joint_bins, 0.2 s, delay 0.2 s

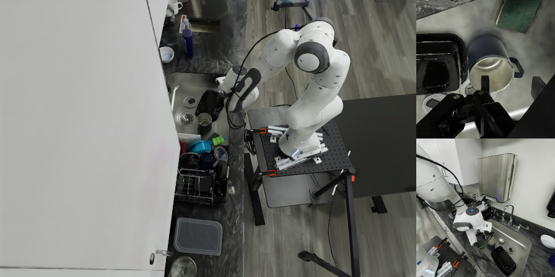R joints -76 8 45 -158 22 177 -27, 378 -228 230, 26 -2 -97, 47 88 11, 48. Camera 524 559 1489, -5 -44 -89, -99 12 0

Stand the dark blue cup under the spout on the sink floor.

150 145 104 141 128 137 115 102
